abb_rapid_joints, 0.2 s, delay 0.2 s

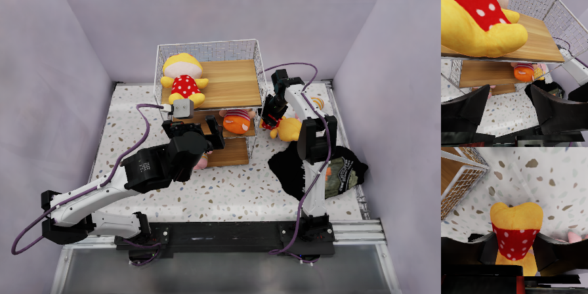R joints 8 131 115 -63 -12 -46, 461 -220 76, 15 25 -96, 83 -56 -2, 62. L joints -70 70 85 -41 -55 -42, 226 53 392, 94 -21 -26, -12 -94 33, 88. Camera -150 6 980, 47 0 -88, -1 -100 -1
T_ROB_R: MoveAbsJ [8.5,130.8,115.2,-63.2,-12.3,-45.8], vmax, fine, tool0;
T_ROB_R: g_MoveTo 62.4;
T_ROB_L: MoveAbsJ [-69.9,70.3,84.8,-41.0,-54.5,-41.7], vmax, fine, tool0;
T_ROB_L: g_MoveTo 88.1;

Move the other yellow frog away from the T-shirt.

T_ROB_R: MoveAbsJ [4.4,119.8,109.9,-73.0,-12.1,-49.5], vmax, fine, tool0;
T_ROB_R: g_MoveTo 21.8;
T_ROB_L: MoveAbsJ [-68.8,70.5,86.3,-41.6,-50.9,-38.4], vmax, fine, tool0;
T_ROB_L: g_MoveTo 88.2;
